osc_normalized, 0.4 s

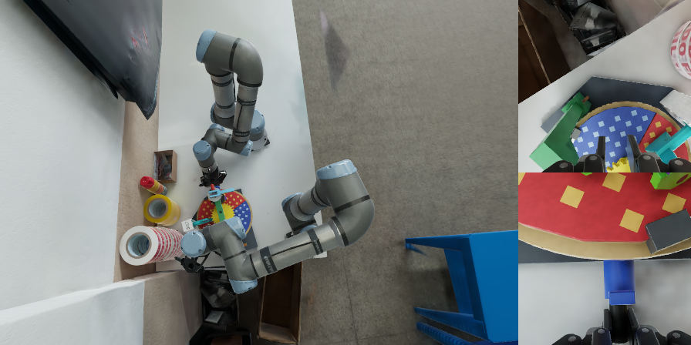R 284 -142 23, 4 28 -96, 99 -14 0, 17. L 393 150 272, 0 0 -100, 64 -77 0, 23. Camera 219 244 1429, -11 -24 -96, -91 42 0

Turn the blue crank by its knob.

[-0.022, 0.003, 0.006, 0.000, 0.000, 0.000, 0.99, 0.000, 0.000, 0.000, 0.000, 0.000, 0.000, 0.48]
